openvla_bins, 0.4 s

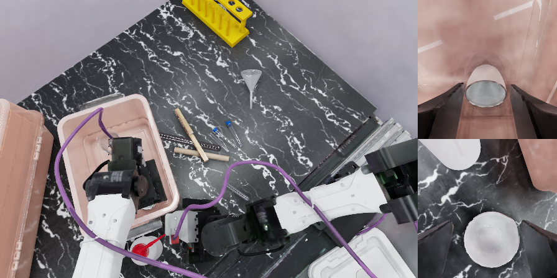R -44 224 702, -78 22 59, -3 -95 32, 82. L -156 152 723, -7 15 99, 94 -32 11, 57. Camera 776, 1 -30 -95

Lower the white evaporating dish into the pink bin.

129 128 128 129 129 128 225 128 128 128 128 128 128 160
